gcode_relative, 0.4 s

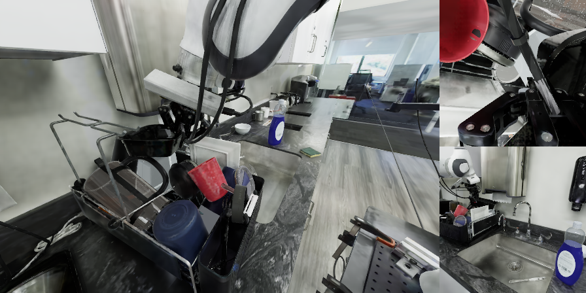R 601 299 260, 34 20 -92, 67 64 38, 10. Camera 242 457 438, 68 -57 -46, -65 -76 -2

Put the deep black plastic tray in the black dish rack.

G91 G1 X0.1 Y0.0 Z-0.4 A0.0 B0.0 C0.0 S0.0
